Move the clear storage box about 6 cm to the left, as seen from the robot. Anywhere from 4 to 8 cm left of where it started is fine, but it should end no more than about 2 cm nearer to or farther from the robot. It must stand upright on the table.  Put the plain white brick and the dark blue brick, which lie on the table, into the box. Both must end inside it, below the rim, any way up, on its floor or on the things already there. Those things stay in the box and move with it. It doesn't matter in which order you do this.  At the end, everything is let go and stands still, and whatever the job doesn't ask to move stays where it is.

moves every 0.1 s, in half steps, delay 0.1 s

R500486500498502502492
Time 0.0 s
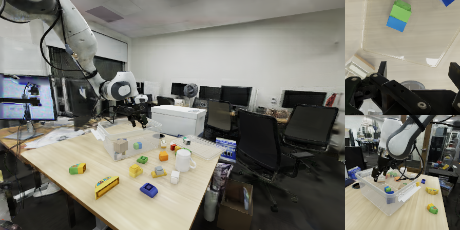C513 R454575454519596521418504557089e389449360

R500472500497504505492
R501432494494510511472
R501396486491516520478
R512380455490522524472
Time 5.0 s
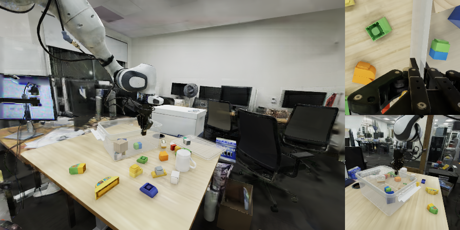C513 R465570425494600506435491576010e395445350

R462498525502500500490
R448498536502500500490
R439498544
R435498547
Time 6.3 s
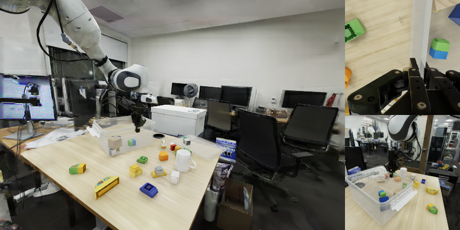C513 R454570435493600507434491575010e392445353

R491498498
R493498495
R497498494
R501498494
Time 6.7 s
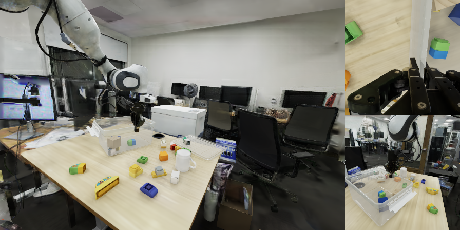C513 R453570435493600507436490576010e392445352

R501498494
R503498495
R503498495
R503498495
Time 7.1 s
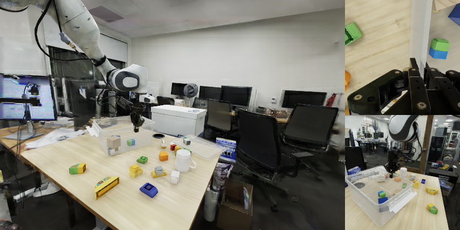C513 R453570435493600507436490576010e392444352

R504498497
R504498497
R504498497
R504498497
R504498497
R502498500
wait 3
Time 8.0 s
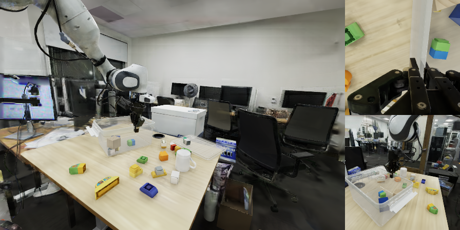C513 R453570434494600507435491576010e392444352

R502496500500500500528
R502496500500500500528
R500496500500500500527
R498498500500500500517
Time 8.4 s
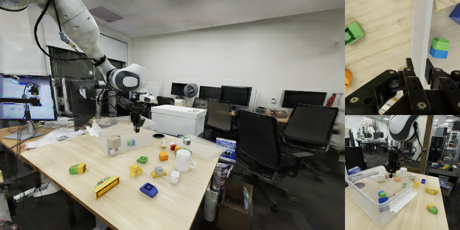C513 R453570434494600507435491576031e391444352

R496490501500504500508
R496478501498508500500
R496444499498520500500
R498412498496532501500
